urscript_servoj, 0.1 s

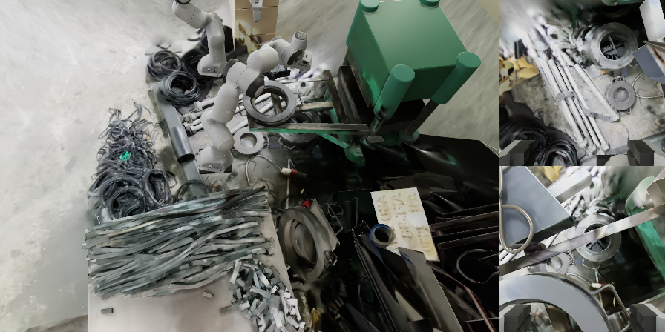R joints 27 20 18 -102 -2 124 18, 474 64 291, -1 9 -100, 95 -32 -4, 75. L joints 8 -45 18 -160 14 115 60, 278 522 326, 0 0 -100, -1 -100 0, 69. Camera 105 -1332 1781, 3 45 -89, 100 -7 0
servoj([0.4657, 0.3507, 0.3095, -1.7724, -0.0386, 2.1598, 0.3136]) # right
rq_move(10) # right
servoj([0.1351, -0.7915, 0.3082, -2.7889, 0.2389, 2.0061, 1.0511]) # left
rq_move(30) # left

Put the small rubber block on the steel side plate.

servoj([0.4272, 0.2831, 0.3165, -1.8569, -0.0001, 2.1630, 0.2433]) # right
rq_move(9) # right
rq_move(26) # left
